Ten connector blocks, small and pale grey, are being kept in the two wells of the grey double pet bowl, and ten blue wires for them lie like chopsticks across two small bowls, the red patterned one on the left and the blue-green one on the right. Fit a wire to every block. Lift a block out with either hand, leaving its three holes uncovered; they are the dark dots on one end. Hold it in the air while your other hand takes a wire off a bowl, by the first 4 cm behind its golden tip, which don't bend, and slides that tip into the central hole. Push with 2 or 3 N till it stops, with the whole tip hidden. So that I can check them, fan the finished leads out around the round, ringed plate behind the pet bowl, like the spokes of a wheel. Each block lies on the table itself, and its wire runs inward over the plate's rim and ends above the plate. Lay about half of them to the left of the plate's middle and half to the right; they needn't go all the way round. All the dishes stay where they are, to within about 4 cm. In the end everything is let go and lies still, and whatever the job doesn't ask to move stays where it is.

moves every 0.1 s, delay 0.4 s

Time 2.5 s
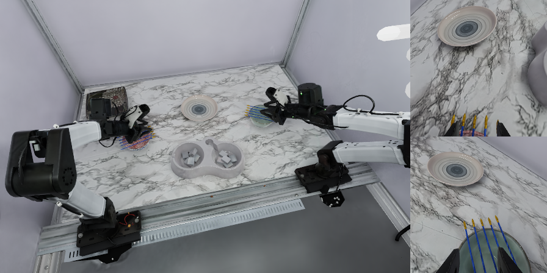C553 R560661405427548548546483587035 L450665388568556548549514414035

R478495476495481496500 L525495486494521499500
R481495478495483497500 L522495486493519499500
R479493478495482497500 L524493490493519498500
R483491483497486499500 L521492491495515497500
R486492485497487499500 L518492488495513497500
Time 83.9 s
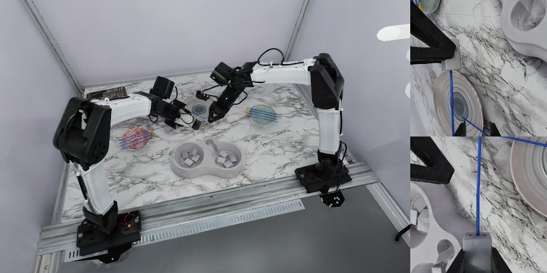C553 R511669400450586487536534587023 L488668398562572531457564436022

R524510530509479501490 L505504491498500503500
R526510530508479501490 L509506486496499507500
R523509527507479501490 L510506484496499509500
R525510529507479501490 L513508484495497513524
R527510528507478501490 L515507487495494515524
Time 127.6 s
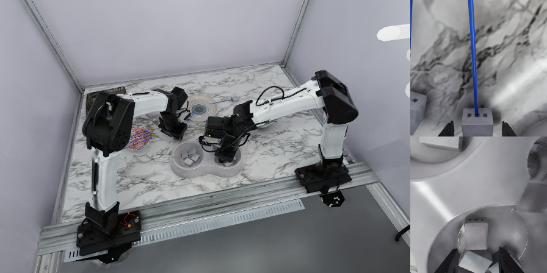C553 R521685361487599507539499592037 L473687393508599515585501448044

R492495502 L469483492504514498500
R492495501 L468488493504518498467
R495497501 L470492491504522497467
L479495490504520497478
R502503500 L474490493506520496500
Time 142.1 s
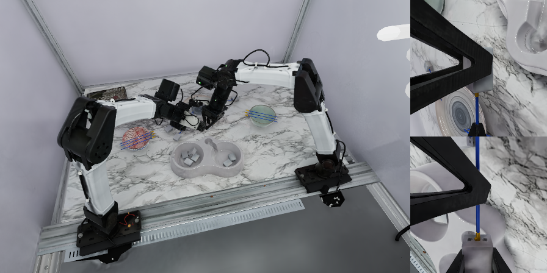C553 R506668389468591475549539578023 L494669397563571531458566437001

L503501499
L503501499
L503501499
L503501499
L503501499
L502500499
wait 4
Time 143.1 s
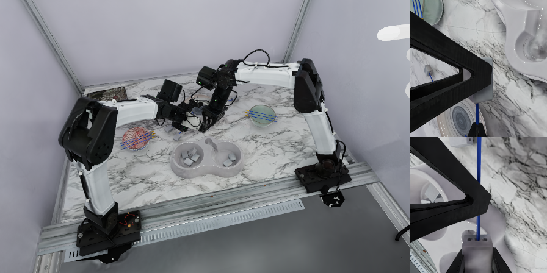C553 R506668388468591474550539577023 L495669396564571531457566438001

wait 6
L501500500500501500522
L501500500500501499522
L488492499500500500518
R502500496 L472483502
R503501493 L465480502
R504501493 L459477501499493500500
R504501493 L458475499497489500500
R504501494 L458483495493485500500
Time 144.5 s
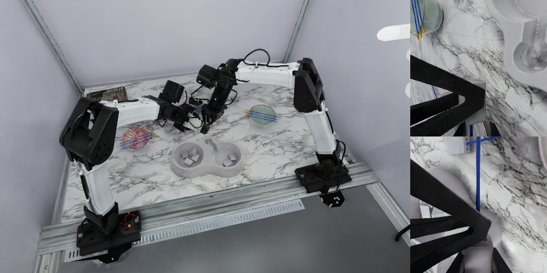C553 R505668390466591476550539578023 L497669395565571528456565438022

R504501495 L455494491488481500500
R503500496 L452504489485478500500
R502500497 L450510488483476501500
R501500498 L450510488483475502500
L450508489483474502500
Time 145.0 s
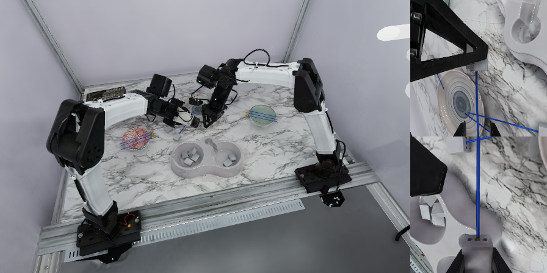C553 R506668390467591476550539577023 L486662396563571532464563431022

L449508489483474503490
L449508488483474503490
R510506503505505499490 L448509487483474503493
R520513507511509498490 L449510486483474503500
R531518513517514497490 L449509485483474503500
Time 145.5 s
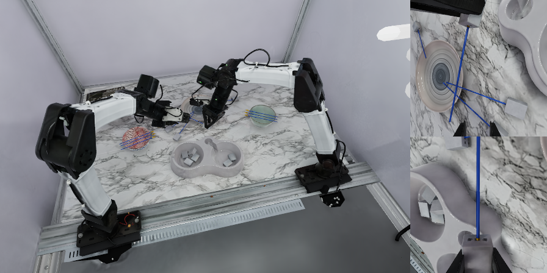C553 R506669390468591475551538577023 L473664394555577533483549414019

R530509522524517500490 L449510484483475503500
R523502530529518503490 L450509483483475503500
R519502534530519504490 L451508483483475503500
R509500530524515504490 L462505485487481503500
R506505528522514503490 L466504487489483503500
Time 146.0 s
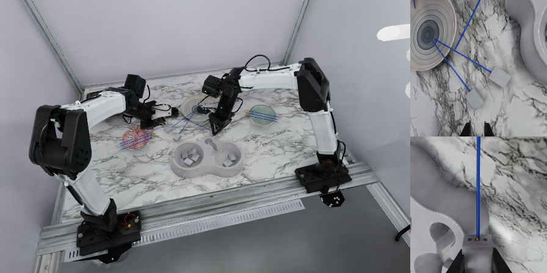C553 R518679388476596482560529575023 L459667393546583531508532405012

R503505525521513503490 L469503489490485503500
R505507522520512503490 L469503491491485503500
R504502519518511503490 L471503493492486503500
R498497519514508504490 L475505494493488503500
R495495518511506504490 L479507495494490503500
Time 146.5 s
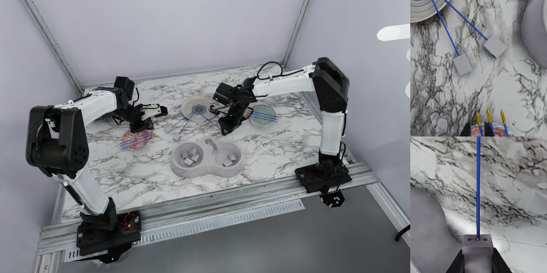C553 R526685393478597507571511569023 L449669389540588527527517405012

R494495516509505503490 L481509496494492504500
R496499513507504502490 L481511496493492504500
R497502511506503500490 L481513496493493504500
R498505510505502499490 L481512496493493503500
R499506509505502499490 L481509497494493503500
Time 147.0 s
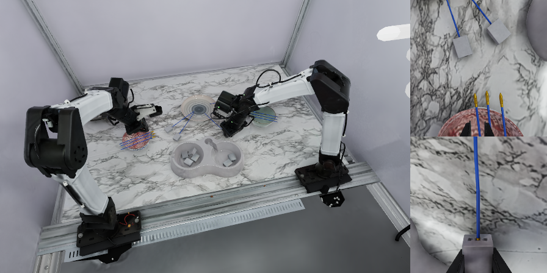C553 R527689395480596518576504565023 L444670388537589525537511408012

R498505509505502499490 L483506497496494503500
R497502510505502500490 L485504498497495503500
R497501510505502500490 L486503497497496503500
R497501510505502500490 L486503497497496503500
R497500509505502500490 L486503497498496504500
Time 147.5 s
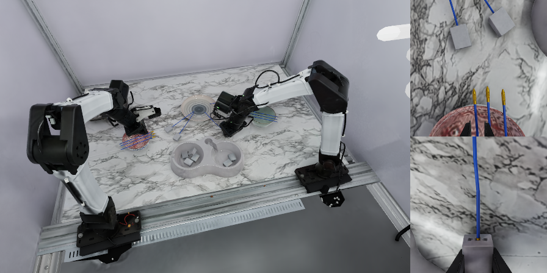C553 R527690395481596518576503565023 L442674388535591521540506409012

R497499509504502501490 L486502498498496504500
R497499507503502501490 L488502498498497503500
R498499504 L492501498498498502500
R499499503 L496500498
hold
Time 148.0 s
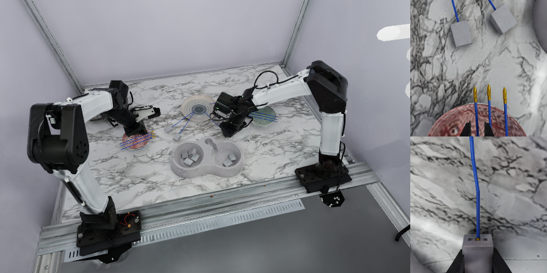C553 R527690396482596521577501564023 L441674388534592521542506409012

hold
hold
hold
hold
L512497505505507500506
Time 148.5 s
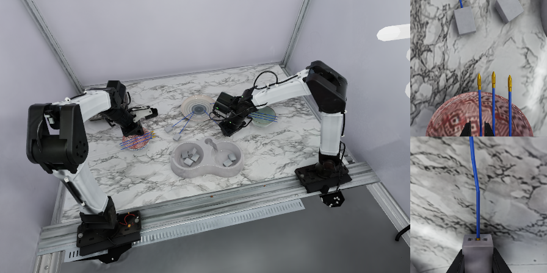C553 R527690397481595523577500563023 L439674387532593520544505410012

L523494509510513500506
L532490513514518500500
L537487516518522500500
L538485518519523499500
L537483519521523499500
L538481519521523498500
L540480520522524498500
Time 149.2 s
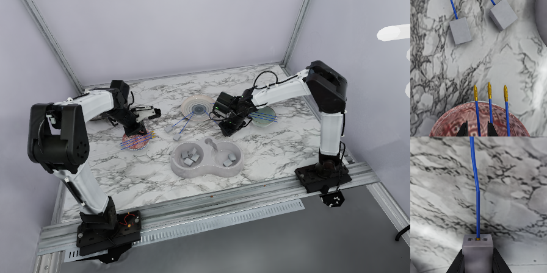C553 R527690397481595523577500563023 L444674388533592522534510406018

L540478520522524497500
L540477520522524497500
R498487499499498502490 L541477521523525497500
R496474498497496505490 L542478521522525497500
R487466494492492506490 L543480520522525497500
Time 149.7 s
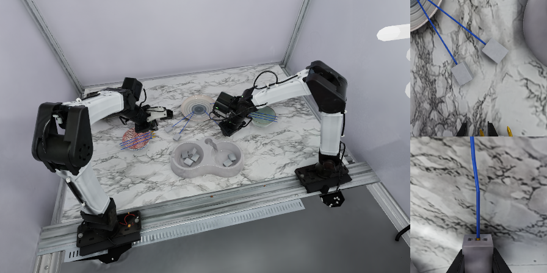C553 R527690397481595523577500563023 L455672393539588529510527404018

R480461490486487507490 L543481520521525497500
R473459487483484507490 L543484514521525497500
R472465483480482505490 L544485510521525497500
R477479477479481502490 L545489502521525497500
R484492474478482498490 L543492497519523497500
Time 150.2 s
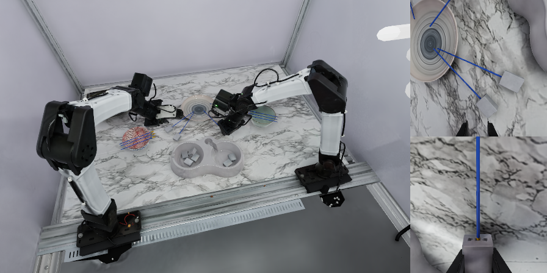C553 R523685397477596517575506566023 L467667398548581534486545412018

R493497476481485497490 L536496495515519497500
R496495480484487498490 L529501491510515497500
R498494483487490499490 L524504490506511498500
R498494486489491500490 L522506490503509498500
R499496488490492500490 L520506489502508498500
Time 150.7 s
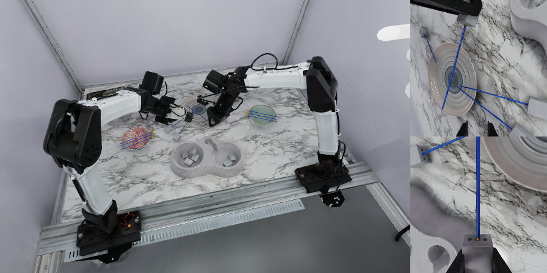C553 R509673394468594495562525575023 L481663400557573536467561429018

R499497490491493500490 L518507490501507498500
R499497491492494500490 L516505491502507498500
R499497492493495500490 L516505492502507498500
R499497492493495500490 L516505492501507498500
R500497493493495500490 L515505492501506498500
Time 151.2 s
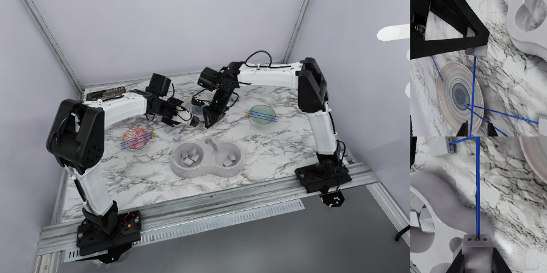C553 R507670391468593483555533577023 L486664398560572534461564433018

R501499494494496500490 L513503494501505497500
R504500494495496500490 L511500495502505497500
R505500495496497499490 L509500496502504497500
R504500496496497500490 L508500496502504497500
R504500496497498500490 L508500497502504497500
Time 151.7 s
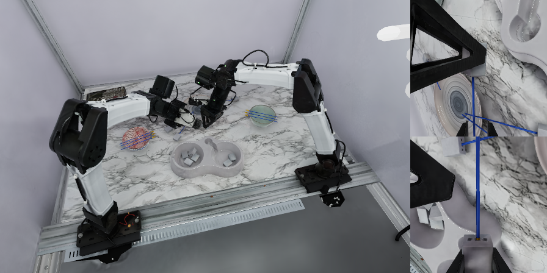C553 R504669390468592478553537577023 L489666396561573532459563434018

R503500497497498500490 L508500497502504497500
R502501498 L507500496502503498500
R502501498 L505502496501503498500
L502503496
hold
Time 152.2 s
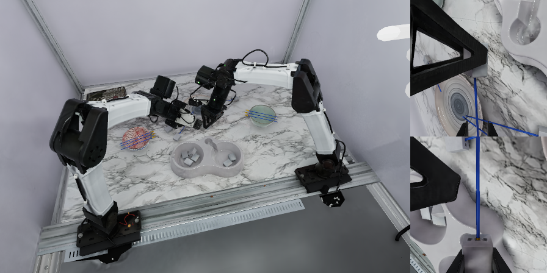C553 R505669390469592475551538577023 L490665396562572532459564435018

hold
hold
hold
hold
L502503502
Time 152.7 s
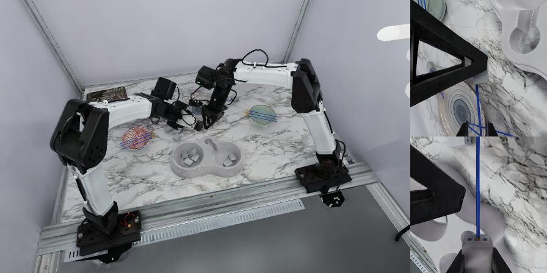C553 R506669389469591473551539577023 L491665395564570530458566437018

L505506503
L504506503
L505508504
L506507504
L507507504
L508507505
L508506506
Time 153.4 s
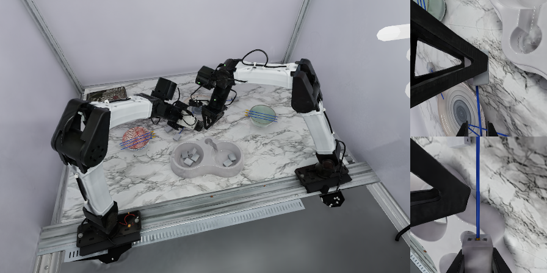C553 R506669389469591473551539577023 L492667396564570530458566437018

L508505507
L506502507
L504499507
L503497507501497500500
L502496507501497500500
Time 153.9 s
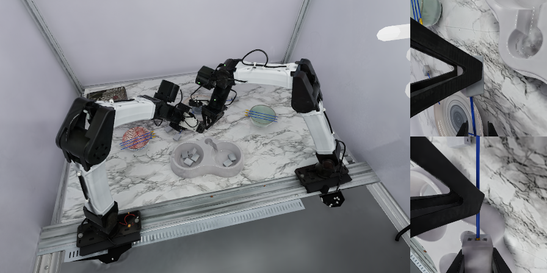C553 R506669389469591473551539577023 L494670396565571529457565437018

L502496507501497500500
L502497507501497500500
L502497507
L502496506
L501495505
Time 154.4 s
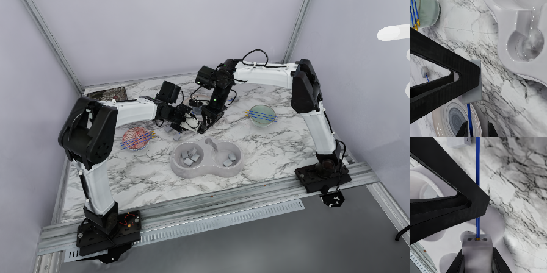C553 R506669389469591473551539577023 L494671396565571529457565437018

L501495504
L500497502
hold
hold
hold
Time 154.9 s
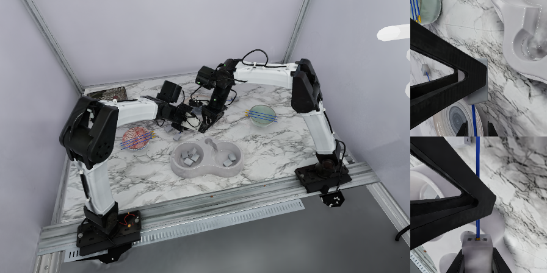C553 R506669389469591473551539577023 L495670397564571531458565437018

L500500500500500500482
L500500500500500500482
L500500500500500500491
hold
hold
hold
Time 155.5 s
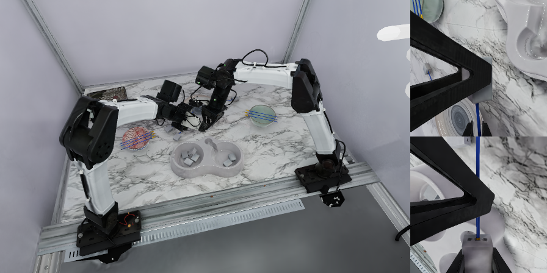C553 R506669389469591473551539577023 L495670397564570531459565437001

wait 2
L503500498500501500499
L505500497
L506500496500502500499
L506500496
L505500497
L504500497
L504500497
L504500497
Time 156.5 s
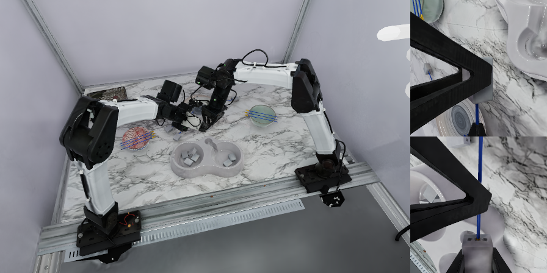C553 R506669389469591473551539577023 L495670397564571531458565437001

L503500497
L503500498
L503500498
L502500498
R498500500 L502500498
R498500500 L501500498
R497500500 L501500498
R498500500 L501500498
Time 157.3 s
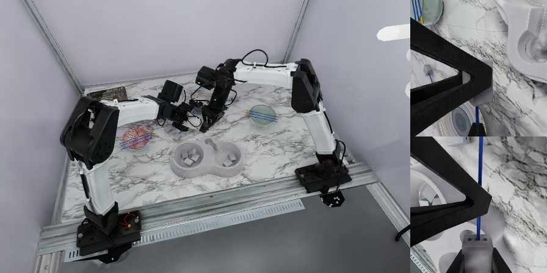C553 R506669389470592473551539577023 L496670397564571531458565437001

R498500500 L501500498
R498499500 L501500498
R498500500 L501500498
R498500501 L501500498
R498500500
R498500500
R498499501 L501500498
R498500500
R498500500
R498500500
R498500500
R498500501
L499500500499500500514
R498500501 L497500502499499500511
L497500502499499500519
R505501497 L492502507500497502509
R508502495498500496490 L489502509501496503506
R508502496498500496490 L489503509501496503500
R508502496498500496490 L489503509501495503500
R507501496498500497490 L489503509501495503500
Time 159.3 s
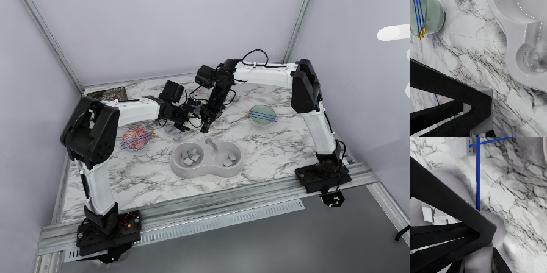C553 R504668390466591475549539577023 L498669395566569528457566438021

R506502496499500497490 L489503509501495503500
R505501497 L491503508501496503500
R504501498 L486498506501496503500
R503501499 L481494505501497503500
L474487503501497502500
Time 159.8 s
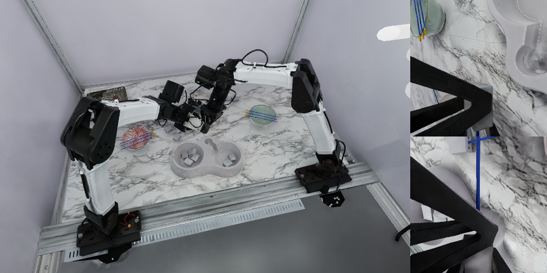C553 R505669390468591475550539577023 L498669395567569527457566438021

L471479500
L469475497499495500500
L468473493497491499500
L467480490493486499500
L466490487489483499500
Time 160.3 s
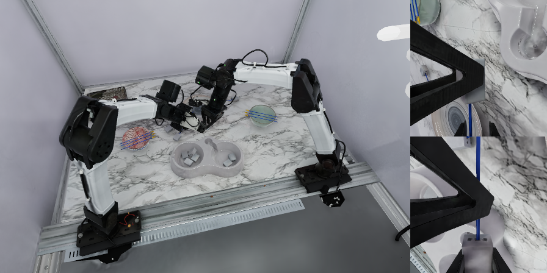C553 R505669389469591474551539577023 L492671397563572529458563435021

L463501485485480499500
L460508484483478500500
R499498501 L459510484482477500500
R499498501 L459507484483476500500
R499498500 L459506483484476500491
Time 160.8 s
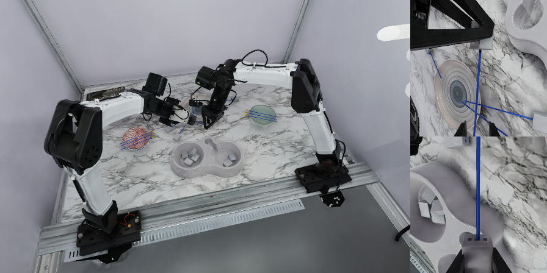C553 R506669389470592474551539577023 L481663397560573534468560427021

R499498500 L460505483484476500491
R510504504506505500490 L460506483483476500494
R521511509512510499490 L460507483483476500500
R531515514518514498490 L460507482483477500500
R528508522523516501490 L461506482483477500500
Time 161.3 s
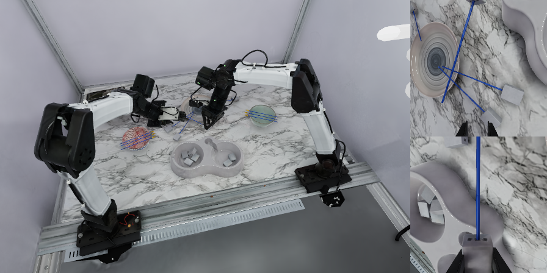C553 R506669389470592474551539577023 L467666395550579534489545411013

R521504528527517503490 L461505482483477500500
R518506528527517503490 L463504482484477500500
R508504524522513503490 L474501486489483500500
R504507521520512503490 L477500488490485500500
R500507520518511504490 L480499489492486500500
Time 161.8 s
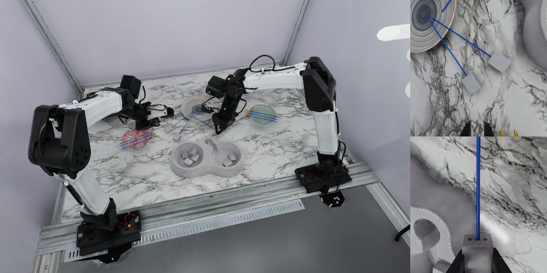C553 R521678390476597491564523573023 L453669392541586531514527405012

R503508517517511503490 L480499491492486500500
R502504515515509503490 L482499493493488501500
R496501514512507504490 L486501494494490501500
R493499512509504504490 L490503495494492501500
R492499509506503503490 L491506496494493501500
